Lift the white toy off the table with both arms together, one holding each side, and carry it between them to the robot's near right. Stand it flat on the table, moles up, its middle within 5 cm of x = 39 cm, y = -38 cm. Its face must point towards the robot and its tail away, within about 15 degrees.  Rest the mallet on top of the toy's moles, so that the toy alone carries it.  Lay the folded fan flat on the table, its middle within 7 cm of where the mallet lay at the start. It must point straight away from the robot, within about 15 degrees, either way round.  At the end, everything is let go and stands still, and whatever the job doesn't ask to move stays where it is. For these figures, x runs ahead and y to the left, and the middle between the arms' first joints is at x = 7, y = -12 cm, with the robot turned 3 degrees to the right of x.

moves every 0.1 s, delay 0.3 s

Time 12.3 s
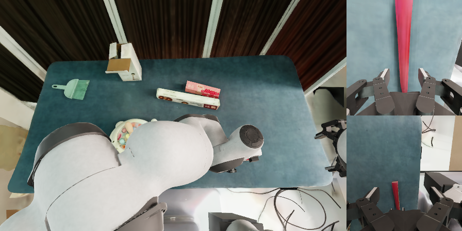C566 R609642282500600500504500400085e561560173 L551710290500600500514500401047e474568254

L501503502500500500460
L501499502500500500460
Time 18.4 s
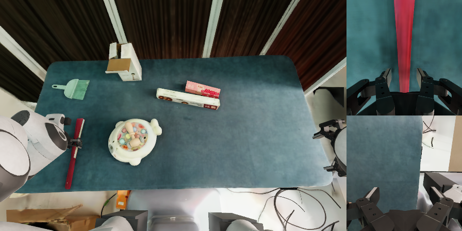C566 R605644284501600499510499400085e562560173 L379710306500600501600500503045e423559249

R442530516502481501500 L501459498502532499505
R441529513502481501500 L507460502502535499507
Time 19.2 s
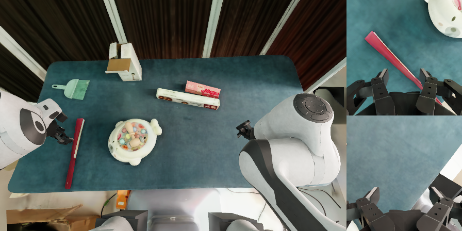C566 R557667293498600503562504422085e573556183 L388684312504600504564500423058e430551228

R436518495500481502500 L537497528501535497500
R436516493500481502500 L537497527500535497506
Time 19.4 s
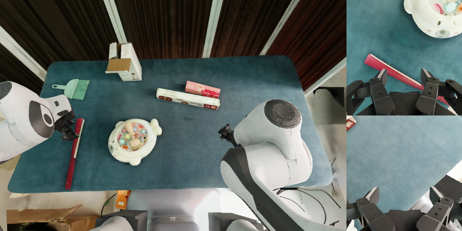C566 R540673292497600504576504435085e574554191 L398683320507600503534500406061e431552231

R436515492500481502500 L537497527499535497500
R436515491501482502495 L535498527499535497507
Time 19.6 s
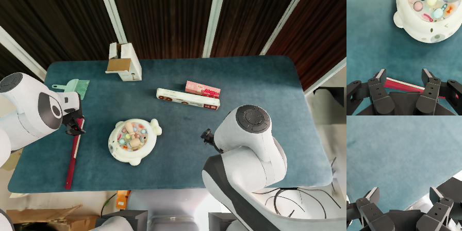C566 R527676290496600503584505447085e572552198 L406683326510600502508501400065e432552234

R437515492501482502495 L533500526499535497500
R436515494500481502500 L527509518498535497506
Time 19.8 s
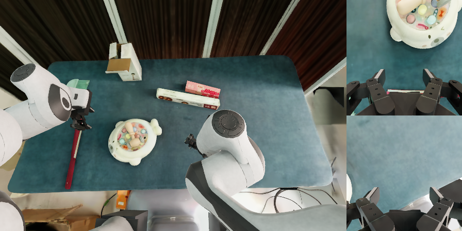C566 R513679288495600503591506460084e569550205 L413682331512599498481500402068e433553238

R435516496500481502500 L521516512498534497500
R435515500500482502500 L511521505499528498505
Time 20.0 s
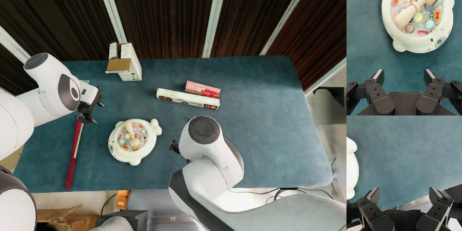C566 R503682286494600503595507470080e565550210 L419682335512599495462500408072e434555242

R436515502500482502500 L506521501499522499500
R437514505499482501500 L501516499499515500500
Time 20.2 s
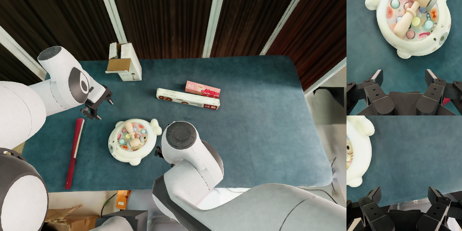C566 R490685285492600502598508484080e557550218 L424686338513599491439500421075e435557247

R438514507499482501500 L500512498499510500500
R453511508500486501500 L499505499500505500500
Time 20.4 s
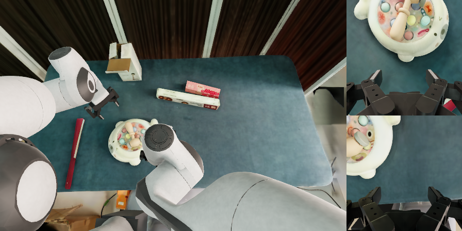C566 R473689284491600500600509501080e547553227 L426691339512598487425501434078e435559252

R466507507500490501500
R487502504500495500500 L498499500
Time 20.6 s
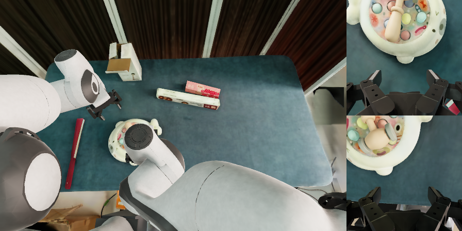C566 R463691285490600499599510512080e541555231 L426693338511598486422500438078e435559253

R496499502
R502499501
